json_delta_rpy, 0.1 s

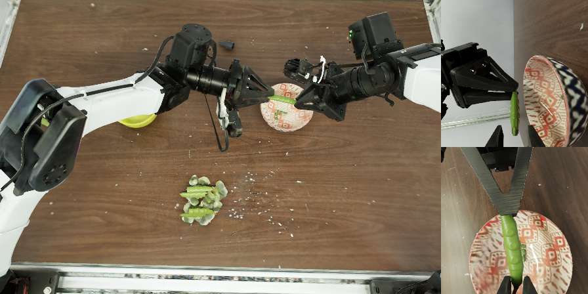R 379 -175 90, 12 62 -77, 97 -25 -5, 9. L 391 -100 98, -13 -97 -22, 1 23 -97, 19. Camera 31 -19 726, 36 2 -93, 3 -100 -1

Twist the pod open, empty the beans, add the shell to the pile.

{"right": {"grip": 0.06}, "left": {"grip": 0.21}}
